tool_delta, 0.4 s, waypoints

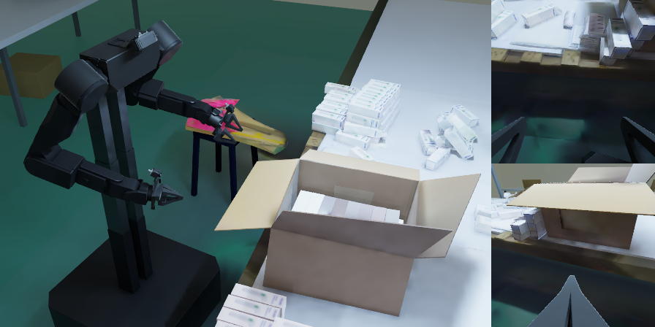R -229 1103 1403, 99 14 -5, -6 1 -100, 0. L -37 1104 1821, 82 54 -22, -26 0 -97, 99. Base. Camera 1266, 0 56 83, 100 0 0

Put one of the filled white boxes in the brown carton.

R500500500 L500500500 B518494495
